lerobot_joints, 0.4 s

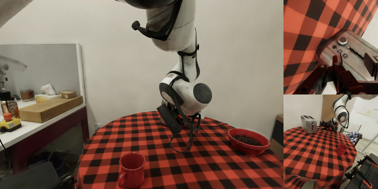R joints -30 50 34 -101 75 157 -69, 730 76 118, 50 63 -59, -1 69 73, 43. Camera 110 -308 424, 69 68 -25, 71 -71 0
{"j1.pos": -30.5, "j2.pos": 50.3, "j3.pos": 34.0, "j4.pos": -100.5, "j5.pos": 74.6, "j6.pos": 157.4, "j7.pos": -69.1, "grip.pos": 49}

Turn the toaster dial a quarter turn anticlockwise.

{"j1.pos": -30.2, "j2.pos": 51.1, "j3.pos": 34.0, "j4.pos": -100.1, "j5.pos": 74.8, "j6.pos": 158.6, "j7.pos": -69.2, "grip.pos": 49}
